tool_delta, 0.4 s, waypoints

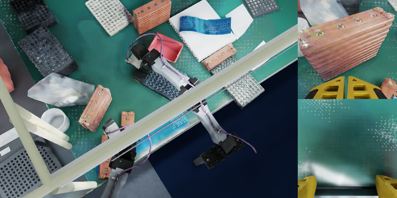R -33 1334 553, -21 97 11, 51 1 86, 65. L -177 1192 238, -55 42 72, 80 2 60, 0. Camera 1349, 0 96 29, 100 0 0

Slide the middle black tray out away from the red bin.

R400518460498477515501 L500500500
